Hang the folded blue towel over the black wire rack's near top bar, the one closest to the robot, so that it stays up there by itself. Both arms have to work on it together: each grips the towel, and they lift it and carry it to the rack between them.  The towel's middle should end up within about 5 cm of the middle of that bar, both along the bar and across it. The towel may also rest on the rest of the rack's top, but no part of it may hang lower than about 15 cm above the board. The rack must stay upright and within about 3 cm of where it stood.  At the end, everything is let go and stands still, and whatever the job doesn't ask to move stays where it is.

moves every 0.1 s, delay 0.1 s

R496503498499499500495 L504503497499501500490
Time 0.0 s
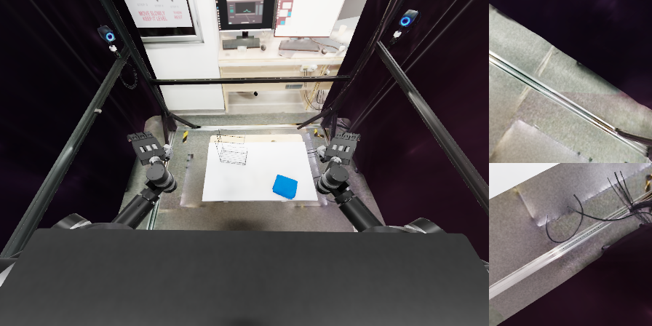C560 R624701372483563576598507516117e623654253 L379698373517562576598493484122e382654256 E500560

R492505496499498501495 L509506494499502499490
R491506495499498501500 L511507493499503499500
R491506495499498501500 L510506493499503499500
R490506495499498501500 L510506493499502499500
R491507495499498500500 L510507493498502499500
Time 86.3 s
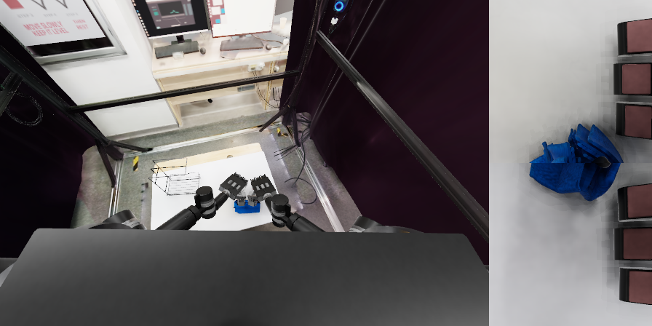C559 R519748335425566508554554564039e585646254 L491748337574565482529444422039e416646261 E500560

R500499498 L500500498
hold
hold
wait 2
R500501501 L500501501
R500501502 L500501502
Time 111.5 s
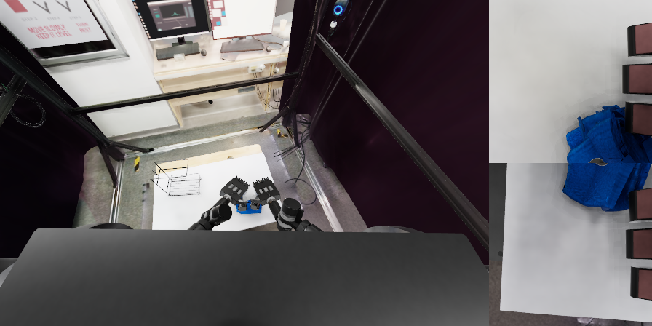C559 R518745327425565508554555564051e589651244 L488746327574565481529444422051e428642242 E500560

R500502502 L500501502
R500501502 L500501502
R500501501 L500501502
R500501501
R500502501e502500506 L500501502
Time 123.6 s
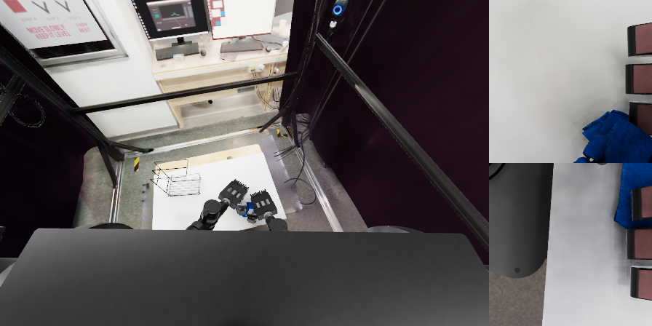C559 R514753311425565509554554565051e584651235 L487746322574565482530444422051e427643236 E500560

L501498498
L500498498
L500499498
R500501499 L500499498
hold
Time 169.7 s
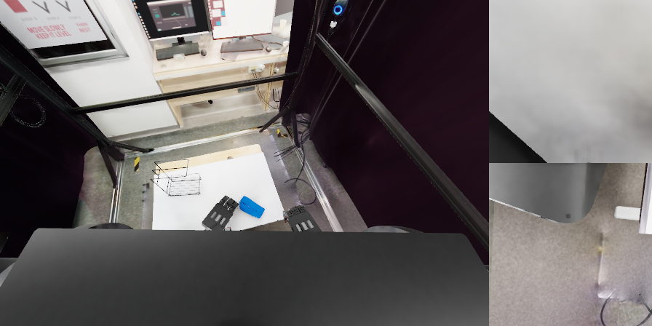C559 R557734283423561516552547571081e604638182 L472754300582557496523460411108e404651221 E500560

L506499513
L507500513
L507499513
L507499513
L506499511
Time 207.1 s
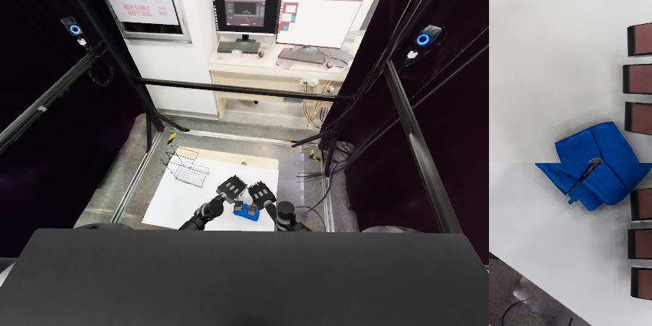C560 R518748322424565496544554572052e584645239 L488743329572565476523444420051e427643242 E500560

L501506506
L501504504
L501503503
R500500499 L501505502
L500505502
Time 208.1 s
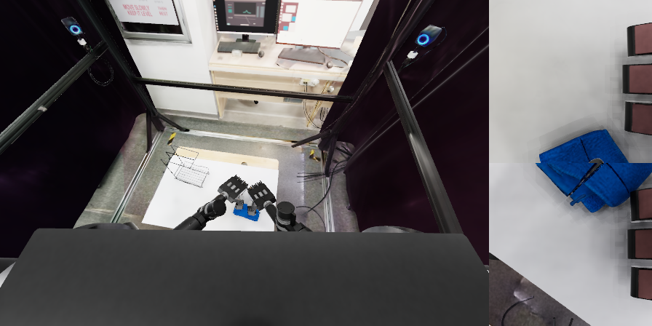C560 R517748322424565496543555572052e584646239 L489748331572565476523444420051e424643251 E500560

Re506502503 L500502502
L500501501
L500502500
L501502500
L501501501
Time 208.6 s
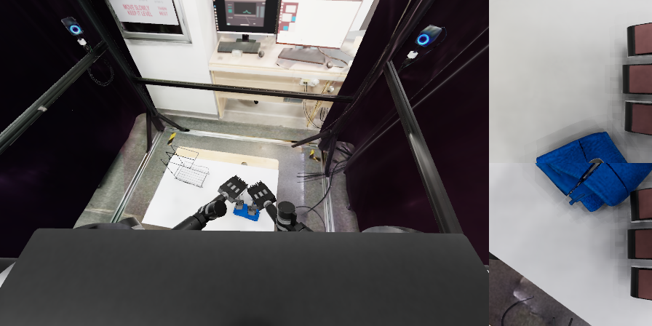C560 R518748322424565496543555572052e585646240 L489750332572565476524444420051e423644253 E500560

L500501500
L500502500
L501502500
L501501501
L500502500
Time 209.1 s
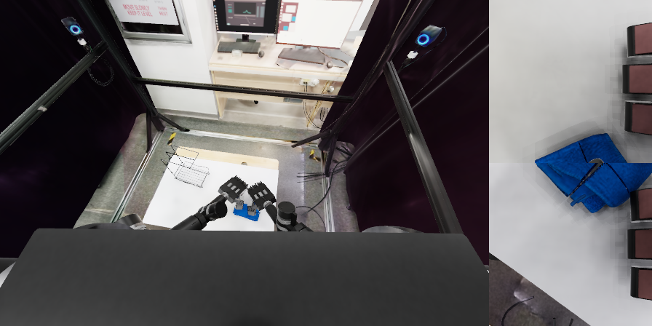C560 R517748322424565496543555572052e586646240 L489751332572565476524444420051e423643255 E500560

L500502500
Re505501503 L501501500
Re506501503 L501501500
hold
hold
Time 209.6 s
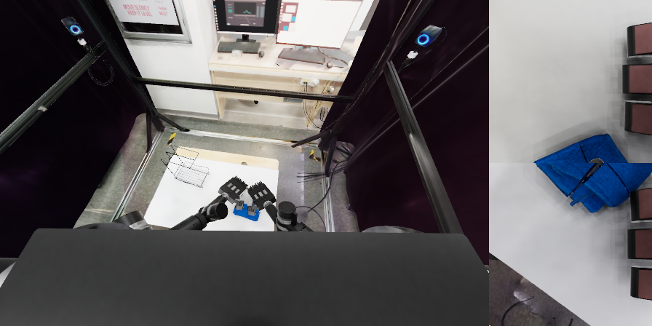C560 R518748322424565496543554572052e587647240 L489752332572565476524444420051e423643256 E500560

hold
hold
hold
hold
hold
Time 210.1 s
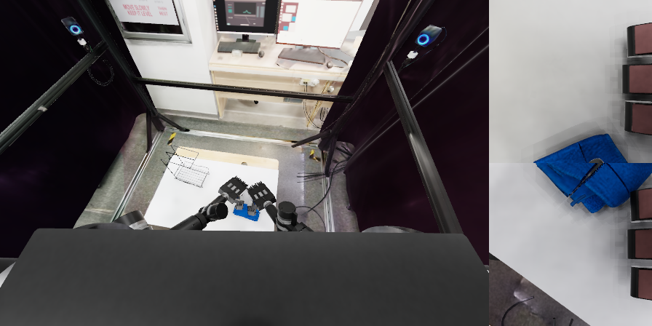C560 R517748322424565496543555572052e587647241 L489752332572565476523444420051e423643257 E500560

R503500503 L501500500
R505500505500499499500 L502499500500501499500
R506504505 L503500499500503499500
R505507505 L503502497500504500500
R504507504 L503502495
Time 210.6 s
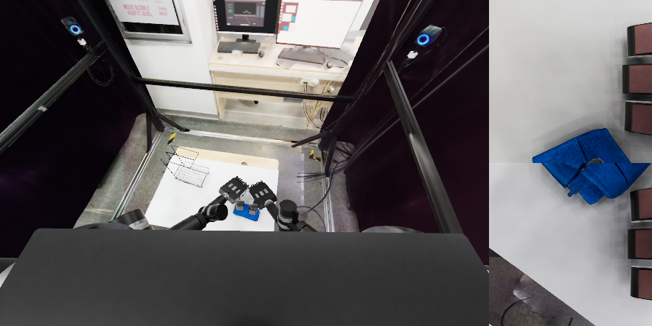C560 R519749324424565496543555572052e588647242 L491752331572564473521444420051e422644257 E500560

R502507502 L503502494
R501505501 L502501493
R501503501 L501500493
R500500500 L500500500 B500500500
R500500500 L500500500
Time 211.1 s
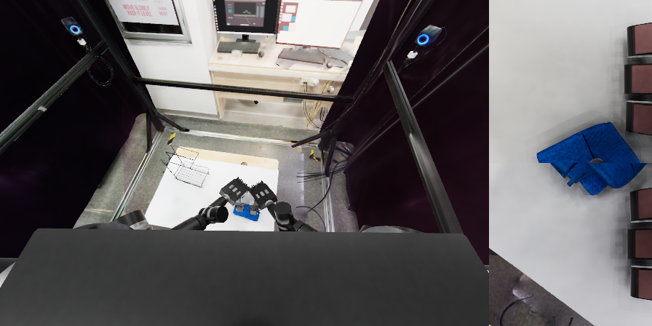C560 R520752324425566495543555572052e588647246 L491752330571565473520445419051e422644257 E500560

R500494503 L503500501
R500494501 L501500504
R497489501 L502500507
R499494499499502502500e499500491 L501498507e502498506
L500499502
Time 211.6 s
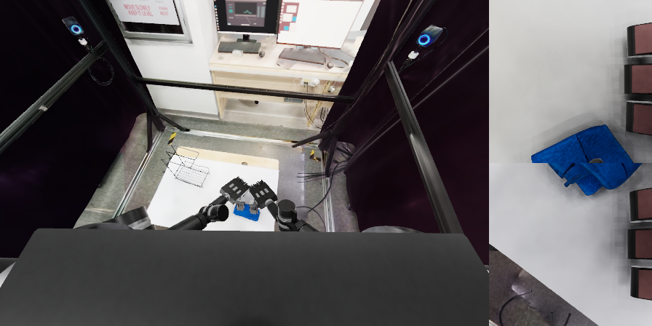C560 R520750324425566496543554572052e588647244 L492752331571565473520444419051e422643259 E500560

hold
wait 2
R501499500500502501500 L499500500501500501500
R501499499500505501500 L498499501
R502499499500505501500 L498499500
R501499499499504501500 L497500500
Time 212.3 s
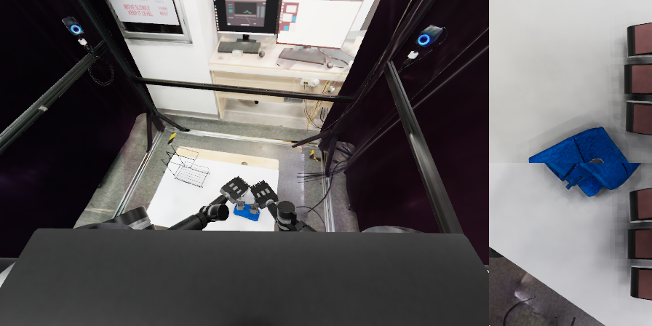C560 R521750324424565499546555570052e588647243 L492752332571565473520445419051e423643259 E500560

R502500500500507500500 L499500500500498501500
R501500500500511501500
R499500499500509500500
R498501499500507500500 L500500500
R498501500500506500500 L501500500
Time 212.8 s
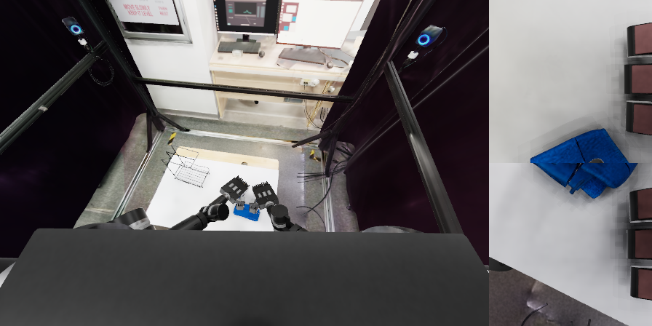C560 R521750324424564510555556562052e584646243 L491752332571566474521445419051e423643258 E500560

R498500501501505500500 L501500499
R498499501
hold
hold
hold
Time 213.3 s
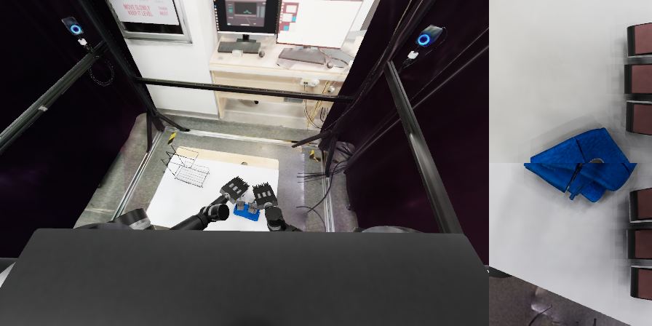C560 R521751324425565514559555559052e581644244 L491752331571566474522445419051e424643258 E500560

hold
hold
hold
R500501500500499499500 L501501497500499499500
R500503501 L501501493500498498500
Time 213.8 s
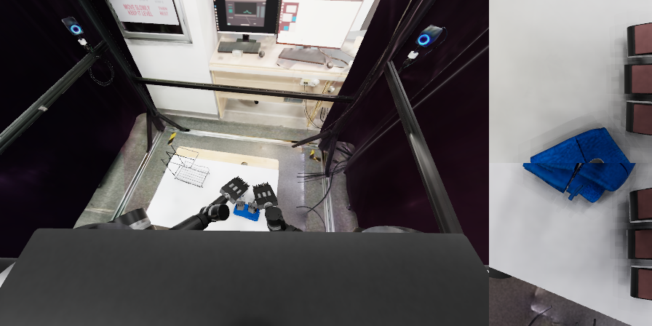C560 R521751324425565514559555559052e581644244 L491752331571566475522445419051e424643258 E500560

R500503501 L501501491
R500503500 L500501492
R500502500 L500500494
R500502501 L499500495
L500497497
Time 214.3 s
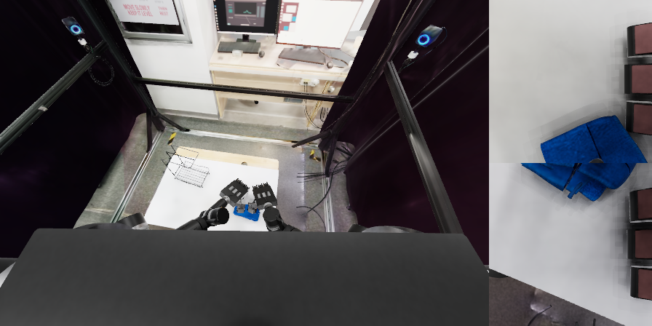C560 R521752324425565514559555559052e580644246 L492753328572565476522445420051e423644254 E500560

L500495499
L500496500
L500496499
L499495499
L499496499
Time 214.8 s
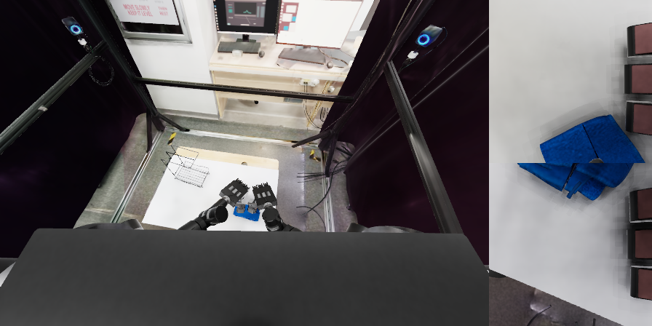C560 R521752324425565514559555559052e579644246 L492750327572565475522445420051e423644251 E500560

Re505502502 L500496499
Re505502502 L500496499
L500497498
L500498498
L500498499
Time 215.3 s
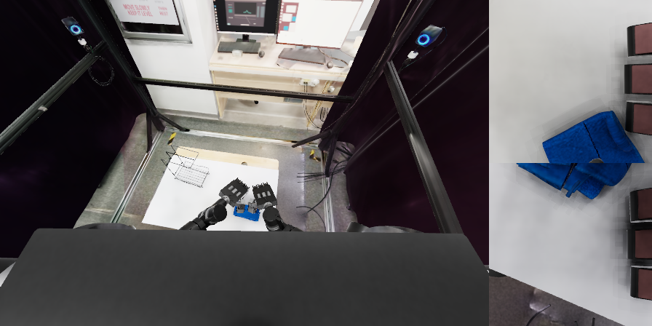C560 R521752324425565514559555560052e580644247 L492749327572565476522445420051e423644248 E500560

L500497499
L499497499
L500499499
L500499499
L499498498
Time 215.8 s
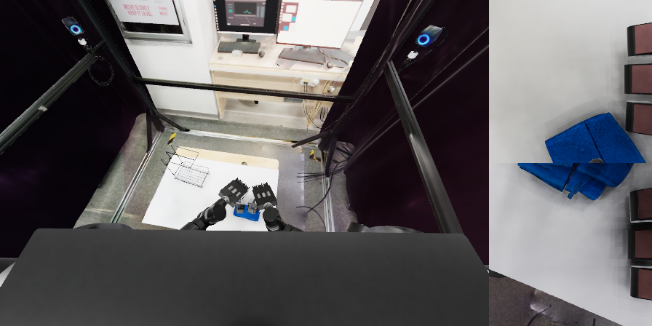C560 R520752324425565514559555559052e580644247 L491748326572565476522445420051e424644246 E500560

L500498498
L500498498
L500498498
L500498499
L500498499
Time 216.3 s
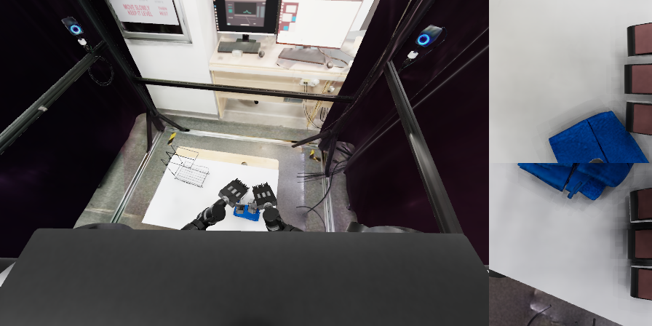C560 R520752324425565514559555559052e580644247 L491747325572565476522445420051e424644244 E500560

L500499498
hold
hold
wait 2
R498499497500499499500 L499502505
R496500495 L498504509499501501500
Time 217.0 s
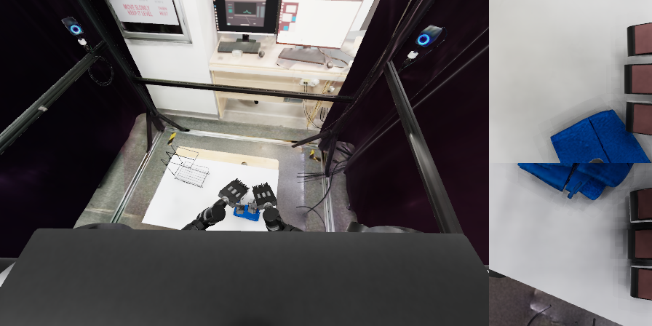C560 R520752324425565514559555560052e580644247 L491747325572564475522444420051e424644244 E500560

R496500495 L497508509
R496500495 L499510507
R497500496 L498507505
R498500496 L499506503
R498500495 L499508500
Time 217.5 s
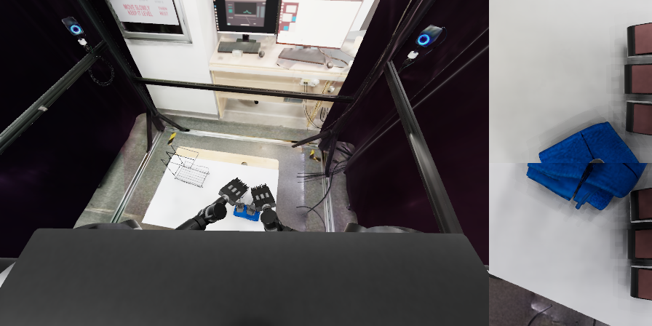C560 R519753322426566513559554560052e579644246 L490751328572565474522444420051e422644252 E500560

R498497496 L499504500
R499495497
R500493497
R500491497
R500495498
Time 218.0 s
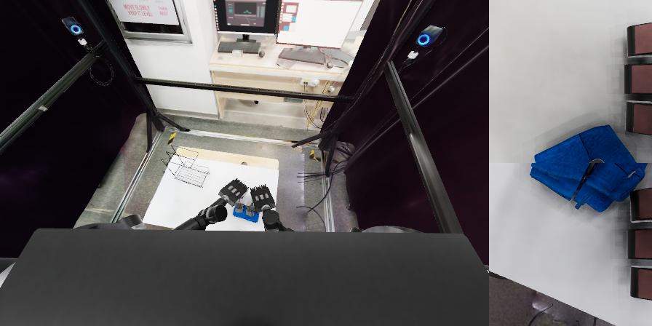C560 R518750320426566513559554560052e581645243 L490753328572565474522444420051e422644254 E500560

R500496497 L500500499
R500494497 L500500498
R500495497
R500495497 L499500497
R500495496 L499500496
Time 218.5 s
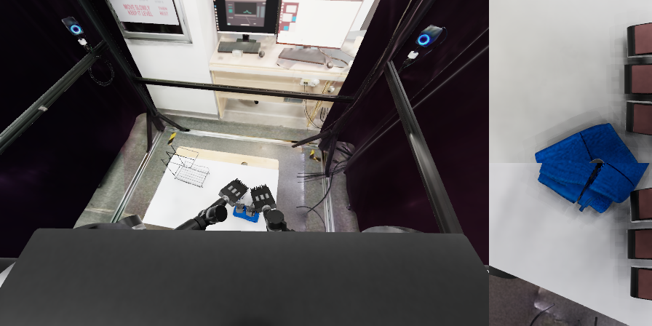C560 R518747319426566513559554560052e583646239 L490753328572565474522444420051e422644253 E500560

R500495496 L499500496
R500496497e507503498 L499500496
R500496497e507503500 L499500496
R499496497 L499500496
R500497497 L499500496
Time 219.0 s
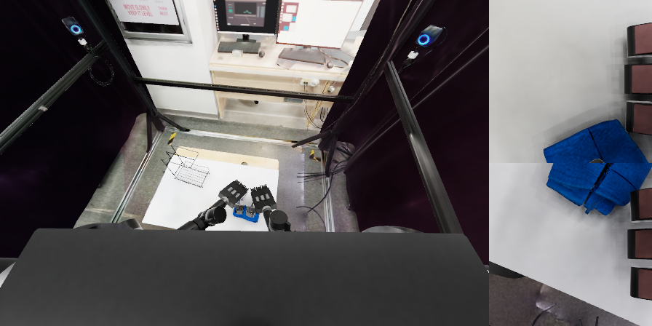C560 R518745317426566513559554560052e585647237 L490753326572565474522444420051e421645251 E500560

R500498498 L499500497
R500498498 L499500497
R500498498 L499500497
R500498498 L499500497
R500498498 L499500498
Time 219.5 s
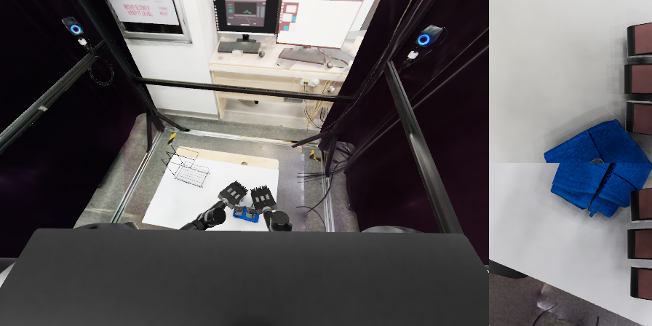C560 R518743316426566513559554560052e586647235 L489753324572565474522444420051e421645249 E500560

R500499498 L499500498
R499499498 L499500497
R499498498e505502502 L500500497
R500498498e507502502 L500500498
L499500498
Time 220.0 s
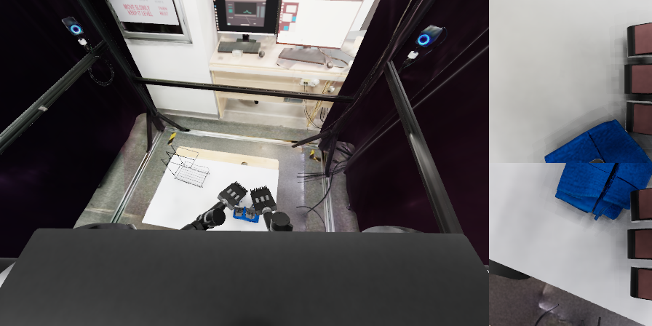C560 R518743315426566513559555560052e587647235 L489753323572565474522444420051e420646247 E500560

R500499499
R500498498 L500500498
R500499497
R500499498
hold
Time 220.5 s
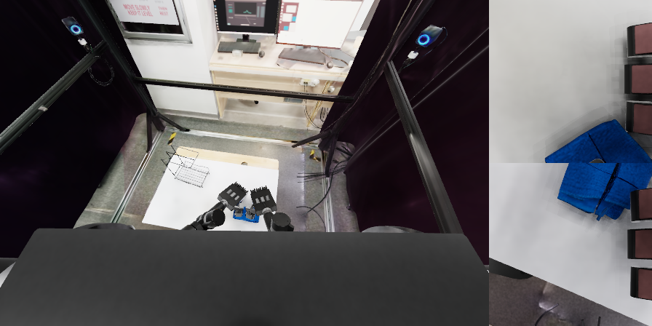C560 R518742314426566513559554560052e588648234 L489753322572565474522444420051e420646247 E500560

hold
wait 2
R500502505500499500500
R501504511
R502504513
R501503510 L500499500501499500500
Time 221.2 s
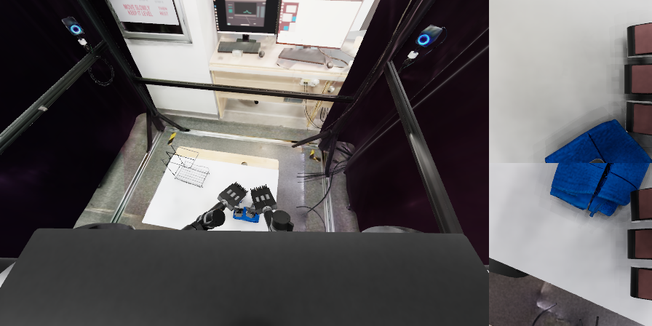C560 R518743317426566513558554560052e588647237 L489753322572565474522444420051e420646247 E500560

R501506509
R501509509
R501509509 L500500501
R500507507
R499509504 L500500501
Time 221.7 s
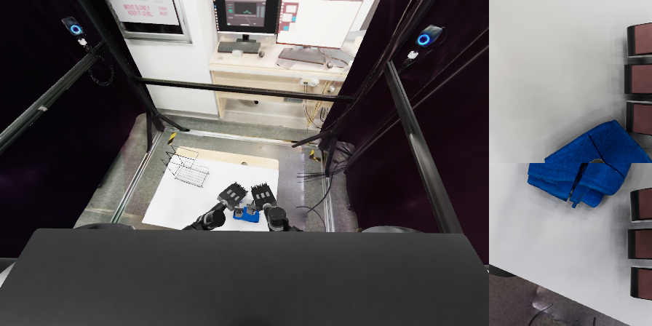C560 R519748322425565513558555560052e585646243 L489753322572565475523445420051e420646247 E500560

R499512501 L500500502
R500509501 L500499502
R499505499 L500499502
R498504496
R498502492 L499500497
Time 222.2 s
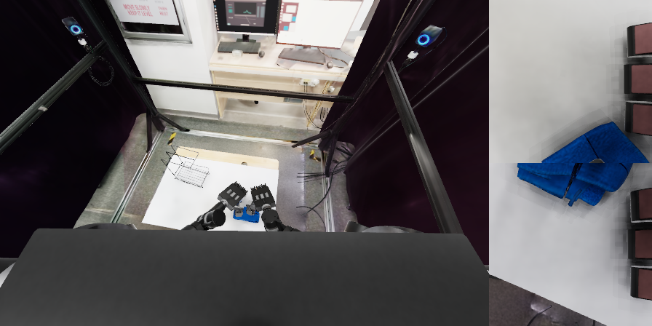C560 R518752322425565513558554560052e581644247 L489753323572565475523445420051e420646247 E500560

R498500489 L499500492
R498498487e498501485 L498498490
R497495487e500501483 L497495489
R499498492 L498497493
R499496493 L498497493
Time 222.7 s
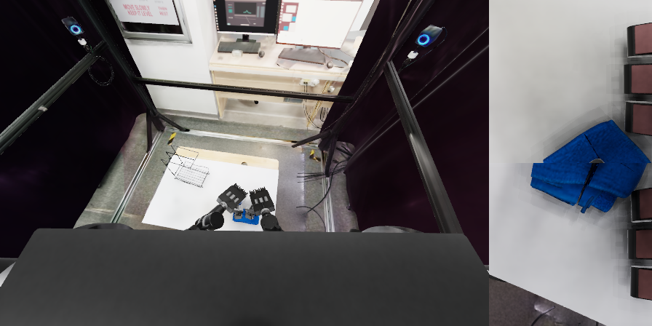C560 R517752316426566513558554561052e581645241 L488752319572565475522445420051e420646241 E500560

R498492489 L498493490
R498491488 L498492488
R498490489 L497492489
R498489489 L498491490
R498489490 L498491491
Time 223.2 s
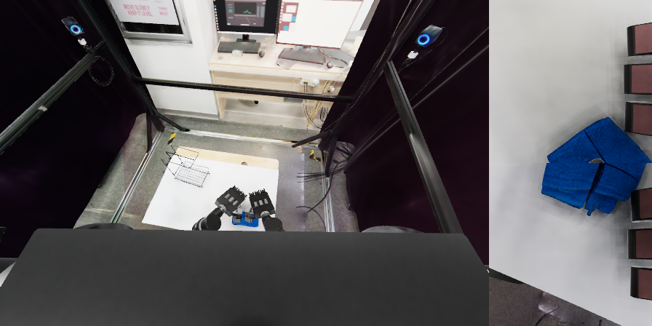C560 R516747311426566512558554561052e583646234 L487748314572565475522445420051e421646232 E500560

R498490490 L498492492
R498490490 L499492492
R498494494 L499495494
R499498497e505502502 L499498497
R500498498e506502504
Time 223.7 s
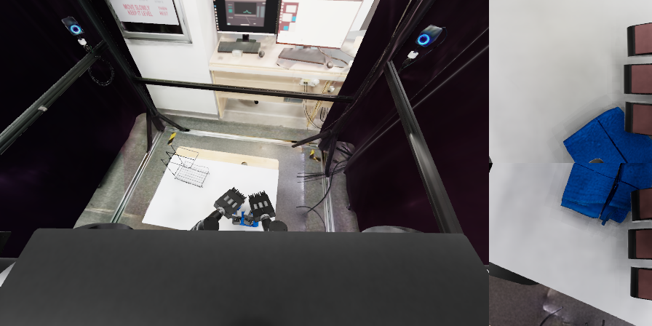C560 R515743307426566513558554560052e585646228 L487744310572565475522445420051e423644225 E500560

R500498499 L499499499
R499498499 L499498499
R499498498 L500498499
R500498498 L500498499
L499499499
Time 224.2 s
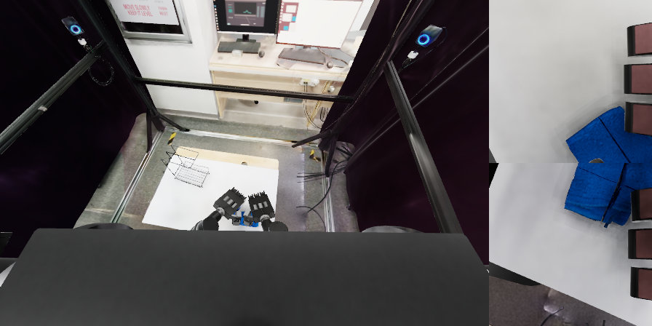C560 R515742306426566513558554561052e586647228 L486744310572565475522445420051e423644224 E500560

R500499498 L499499499
R499499498 L499499499
R499499498 L499499498
R500498498e504502503 L500498498
Re505502504
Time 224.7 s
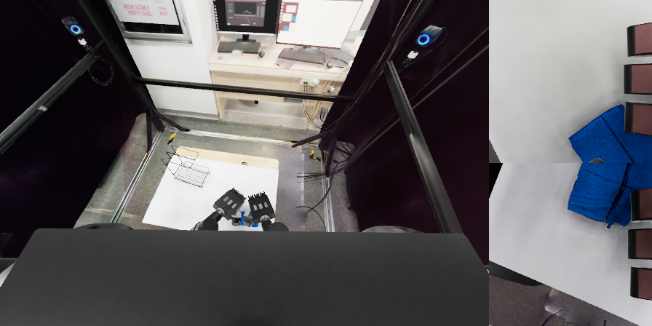C560 R515741305426566513558554560052e587647227 L486743309572565475522445420051e423643223 E500560

hold
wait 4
B498500494
B497500489
B495499484
B493499480
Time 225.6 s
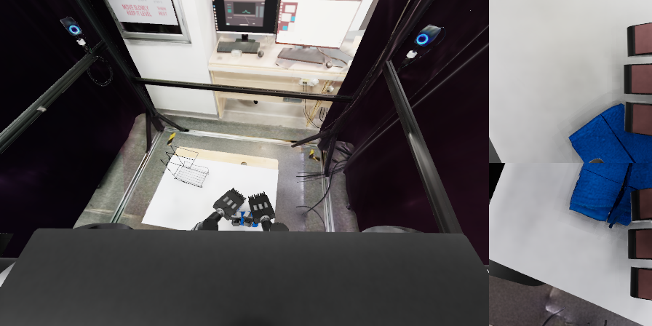C560 R515741304426566513558554560052e588647227 L486743309572565475522445420051e424643223 E500560

B492499478
B491499477
B491498476
B491498476
B491497476
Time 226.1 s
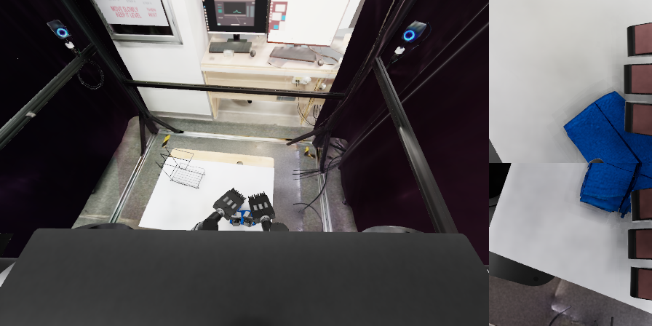C560 R516742299426566513558554561052e590649222 L488745303572565476523445420051e425645216 E500560

B491497476
B491497476
B491498476
B491498476
B491498476
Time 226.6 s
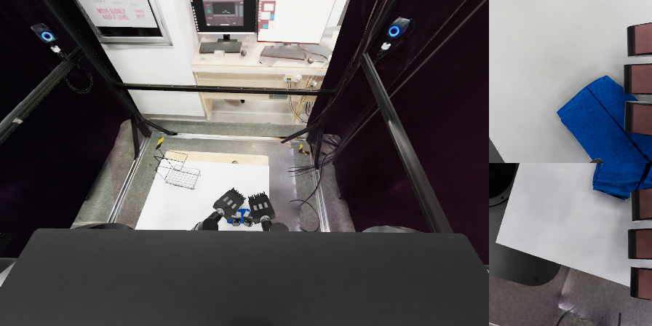C559 R509745301426566512558554561052e582651224 L480747305572565476523445420051e418647218 E500560

B491497476
B491497476
B491497475
B491497475
B492497475
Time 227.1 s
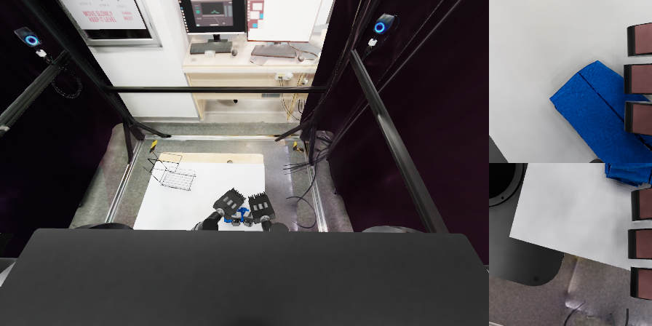C559 R509745301426566513558554561052e582651224 L480747305572565476523445420051e418647218 E500560

B492497476
B492498476
B491498476
B491498476
B491497476
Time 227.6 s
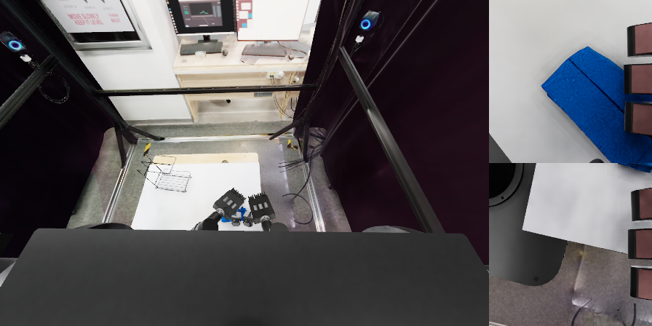C560 R508743300426566513559554560052e581650222 L480746305572565475522445420051e417646219 E500560

B491497475
B491497475
B491497475
B492497476
B492497476
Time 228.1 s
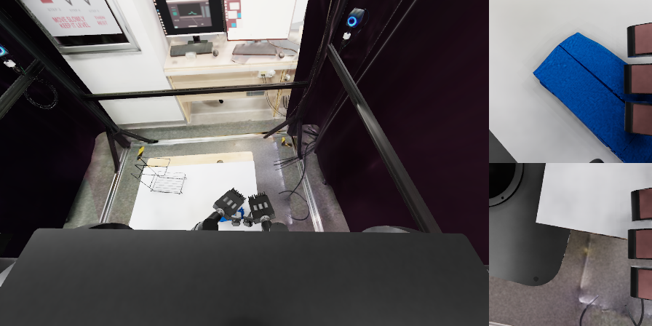C560 R510744302426566513558554560052e583651225 L482746306572565475522445420051e419646220 E500560

B492497476
B493497481
B495498487
B496498492
B497498495
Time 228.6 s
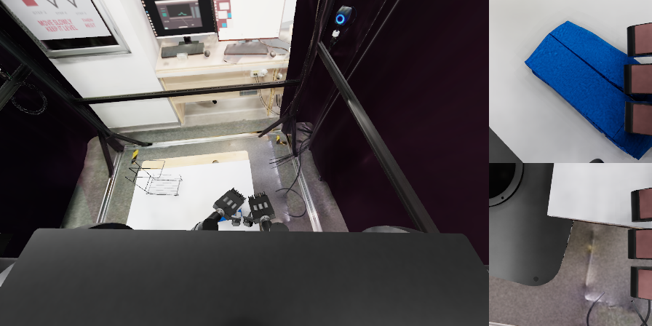C560 R511743304426566512558554561052e584649228 L482745308572565476523445420051e420645222 E500560

hold
hold
hold
hold
hold
